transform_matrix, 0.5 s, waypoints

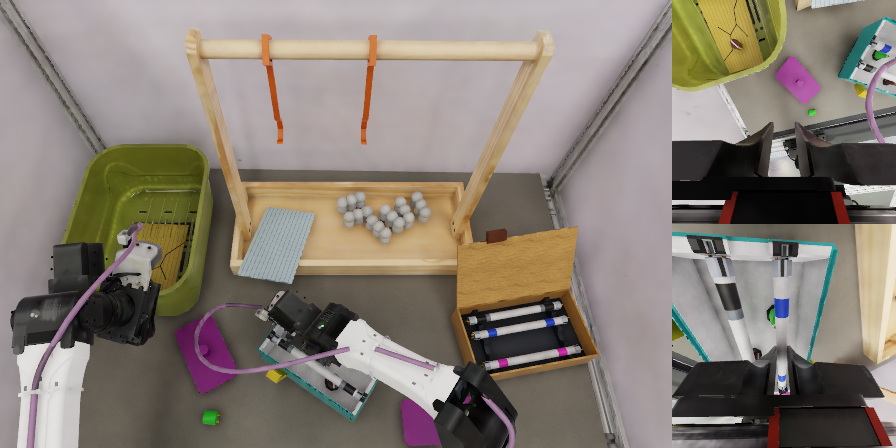R 279 6 88, 31 9 -95, 82 -53 22, 15. L 264 329 251, 41 -10 -91, -25 -97 0, 34. Camera 4 -2 1050, 50 0 -86, 1 -100 1
right matrix: 0.485 0.818 0.308 0.279 0.841 -0.533 0.091 0.006 0.239 0.215 -0.947 0.088; gripper: 0.015
left matrix: 0.879 -0.251 0.405 0.264 -0.229 -0.968 -0.103 0.329 0.418 -0.002 -0.908 0.251; gripper: 0.034

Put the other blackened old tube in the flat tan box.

right matrix: 0.485 0.818 0.308 0.277 0.841 -0.533 0.091 0.006 0.239 0.215 -0.947 0.097; gripper: 0.034
left matrix: 0.879 -0.251 0.405 0.264 -0.229 -0.968 -0.104 0.330 0.418 -0.001 -0.908 0.251
